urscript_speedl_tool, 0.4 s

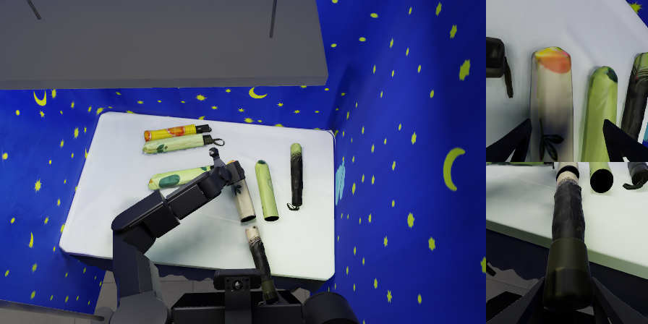R 111 1253 122, -24 41 88, 96 0 26, 43. L -15 1191 533, 36 82 44, 84 -50 23, 69. Camera 1287, 1 90 44, 100 -1 0

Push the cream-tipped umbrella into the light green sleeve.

speedl(in_tool([0.000, 0.000, 0.000, 0.00, 0.00, 0.00]), a=5) # right
rq_move(255) # right
speedl(in_tool([-0.026, 0.125, 0.066, 0.11, 0.29, 0.20]), a=5) # left
rq_move(76) # left
